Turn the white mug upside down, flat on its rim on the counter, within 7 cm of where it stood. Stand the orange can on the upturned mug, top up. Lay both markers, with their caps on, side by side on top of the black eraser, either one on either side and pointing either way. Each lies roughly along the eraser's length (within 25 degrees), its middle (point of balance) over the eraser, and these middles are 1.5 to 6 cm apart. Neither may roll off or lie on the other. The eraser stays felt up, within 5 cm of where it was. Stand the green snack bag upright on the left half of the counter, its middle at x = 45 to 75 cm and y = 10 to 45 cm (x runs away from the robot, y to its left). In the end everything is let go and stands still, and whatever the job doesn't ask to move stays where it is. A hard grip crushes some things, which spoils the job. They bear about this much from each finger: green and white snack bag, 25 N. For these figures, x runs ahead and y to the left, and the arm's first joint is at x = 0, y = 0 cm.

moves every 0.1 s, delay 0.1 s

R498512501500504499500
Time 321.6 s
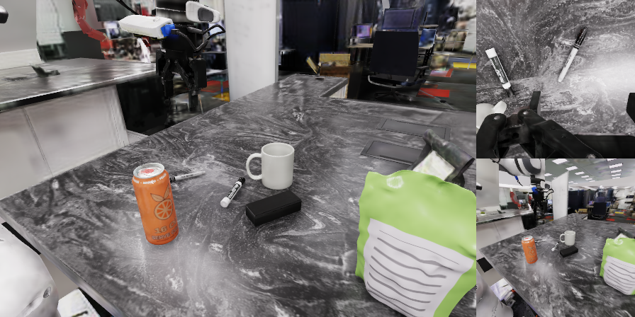C527 R463548414488599500427491568089e419478306

R495524502500507498500
R492536503500511497460
R490543503500513496460
R489545502499515495460
R490545501499515494470
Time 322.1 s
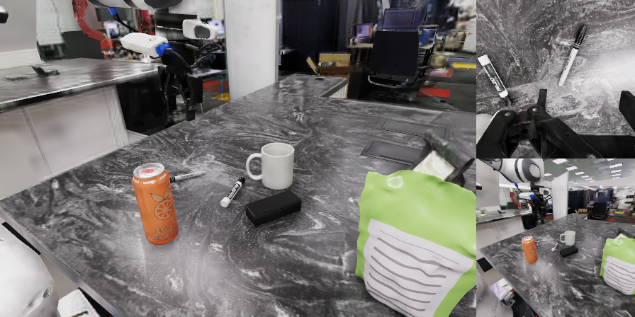C527 R461559416490599500435493576067e418478306

R491544500499515494479
R493543500499515494489
R496530499500511495500
R497528499500510495500
R498525500500510495500
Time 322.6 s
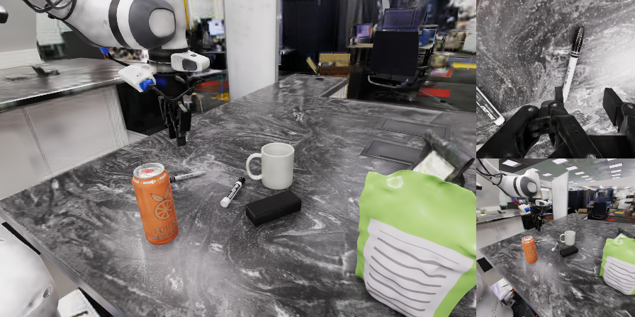C527 R457574417493600501447496585046e417479307

R499525500499510495500
R499519500499508496500
R500517500499506496500
R501514501500506496500
R502513501500506496500
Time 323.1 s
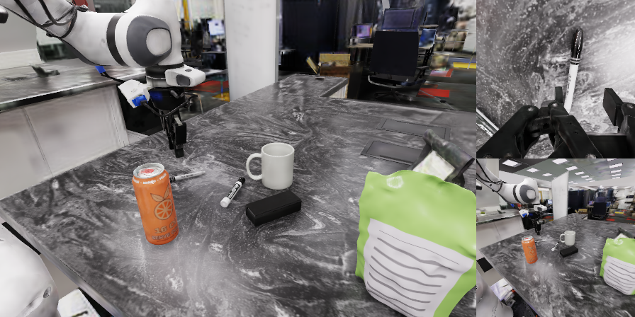C527 R455581417496600500454498589046e417479308

R502512500500505497500
R502512500500505497500
R502511500500505497500
R502511500500504497500
R502509500500504497500
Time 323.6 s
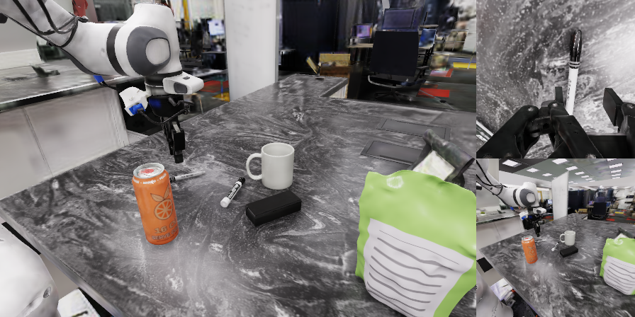C527 R455585417497600500458498591046e418479309

R503506500500503497500
R503504500500502497500
R504502500500502497500
R504501500500502497500
R504501500500502497500
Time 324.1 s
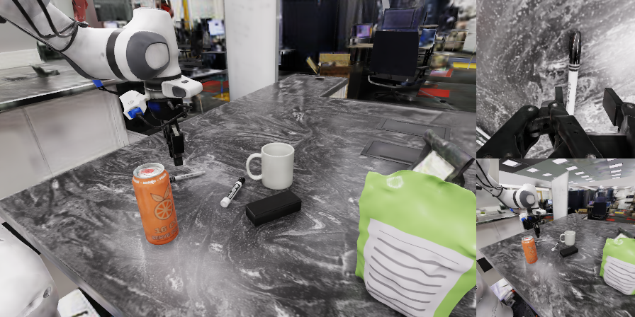C527 R454586417498600500459499591046e418479310

R504501500
R503501499
R502501499
hold
hold
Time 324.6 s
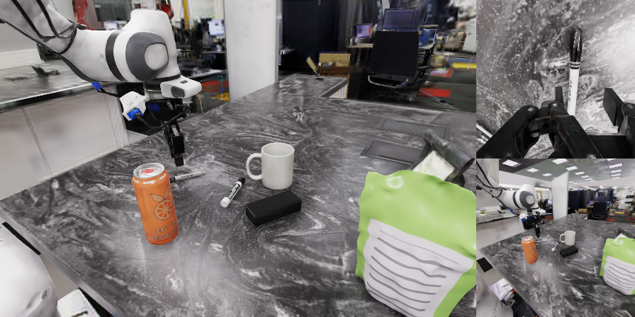C527 R455587417500600500461500592046e417479310

hold
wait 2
R501510499
R502519499
R502520499
R501522500
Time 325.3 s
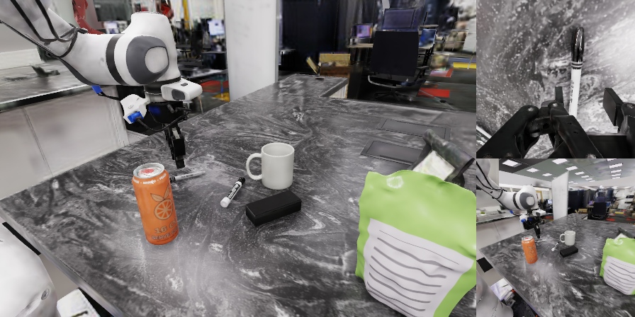C527 R456590417501600501461500592046e418479310

R501520501
R501519502
R501516502
R500512502
R500510502
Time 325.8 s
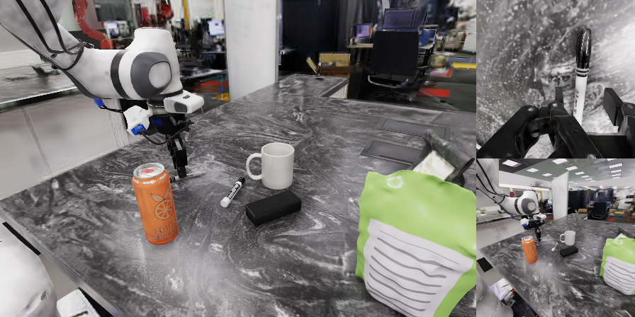C527 R456596417501600501461500592046e419479313

R500510501
R500511501
R500512501
R500510501
R501507501
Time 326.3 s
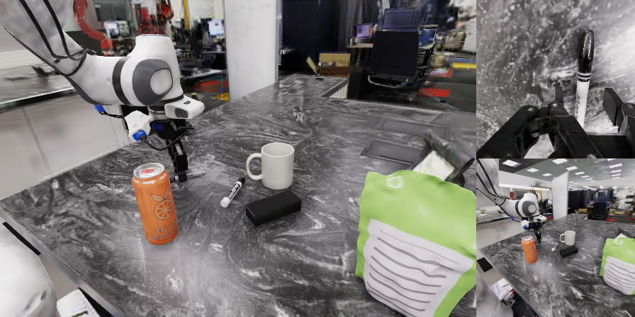C527 R456599417501600501461500592046e420479314

R501504501
R501502502
R500501502
R500501502
R500501502
R500501502499500501460
R500501502499500501460
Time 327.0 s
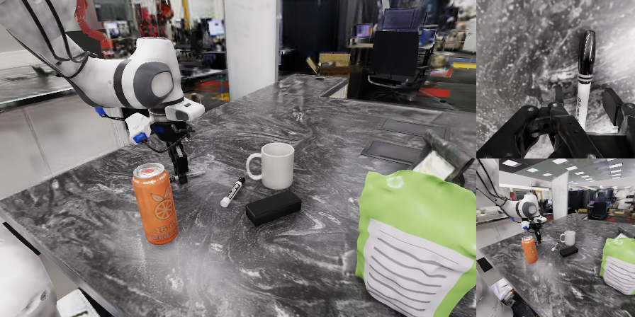C527 R456600417500600500461500592043e421479315

R501500502499500501460
R501499502500500501467
R501498501500500500477
R500498500500500500486
R500498500500499500489
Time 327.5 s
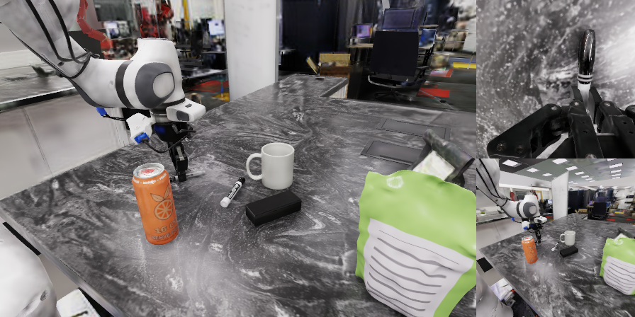C527 R456600417500600500461500592011e421479316

R499499499499499500489
R499499499499499500489
hold
R499500498
R499500498
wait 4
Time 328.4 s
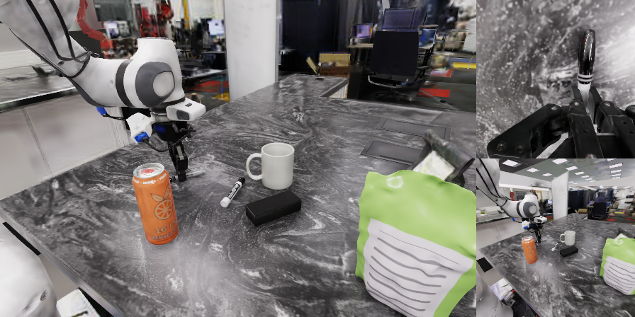C527 R456600417500600500461500592011e421479315

R501484499
R504469497
R516453489
R528443480
R536445472
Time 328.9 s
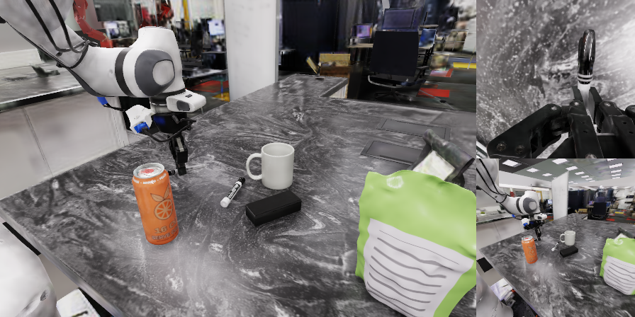C527 R459591416500600498460502592011e420479312

R538451469
R536462469502499501490
R533471471
R533479472
R533483472
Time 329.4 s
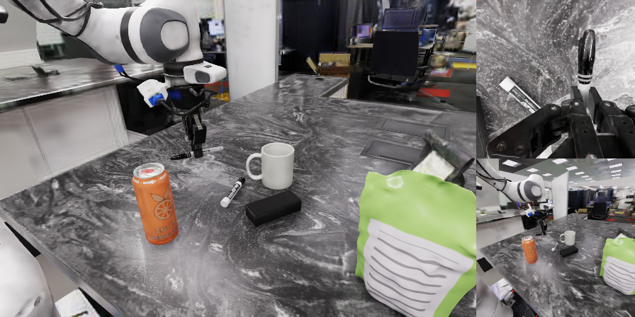C527 R473576406501600499460502592011e416479304

R535488472502498501490
R536490471
R537494470
R537497470
R537500470501498500490
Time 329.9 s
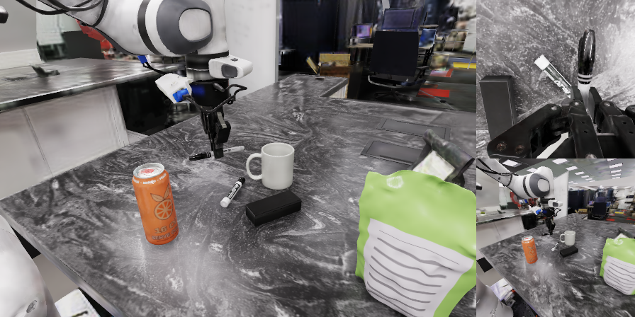C527 R487574396500600499459500591011e416479302

R537503471
R536507471
R536511472
R536516474501498500490
R537520475
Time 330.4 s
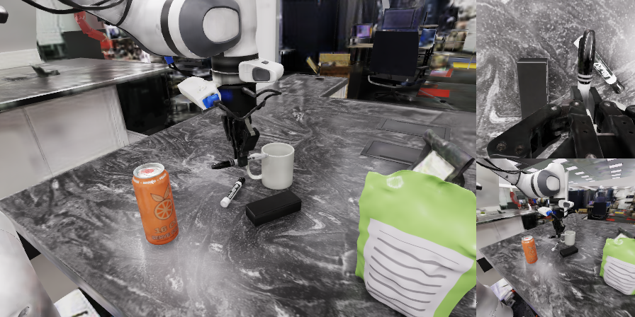C527 R500575385499600498458501591011e418478302

R528517485
R526518487502498499490
R523518490502498498490
R523517490502498498490
R518514492503499498490
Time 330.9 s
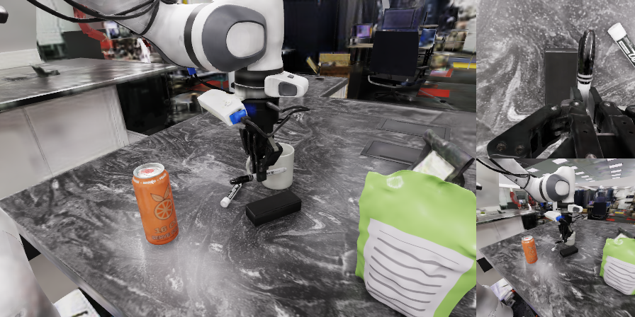C527 R509580379498600498457501590011e422478304

R516514493503499498490
R515512494503499498490
R513512494503499498490
R512512494502499498490
R512511495502499498490
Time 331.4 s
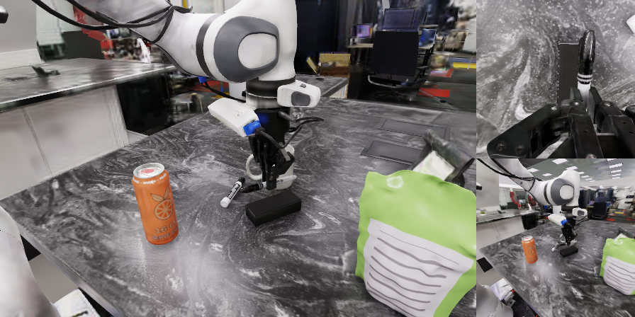C527 R513583377498600498457501590011e424478306

R511511495502499498490
R511510495503499498490
R511509495503499497490
R509508496503499497490
R507506498503499498490
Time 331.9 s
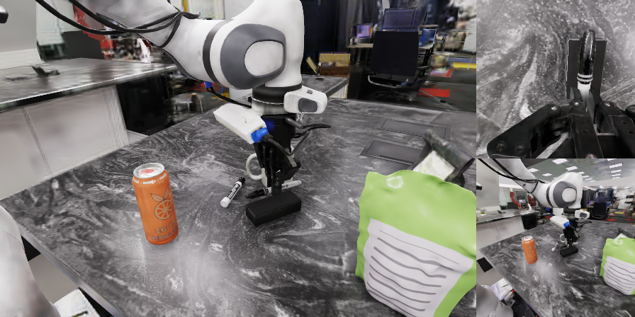C527 R515585375498600498457501590011e426478307

R505505498502499498490
R504505499502499498490
R504504499502500498490
R504504499503500498490
R503504499502500498490
